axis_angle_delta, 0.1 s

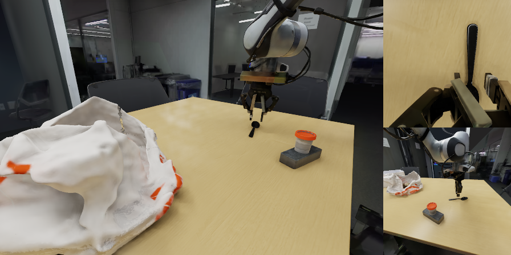R 616 -78 58, -1 0 -100, 78 62 -1, 36. Camera 104 450 281, 84 -41 -36, -43 -90 1

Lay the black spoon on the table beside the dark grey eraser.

position: 0.4 0.0 -0.5; rotation: -0.07 -0.95 0.31 0.4; gripper: 3.7
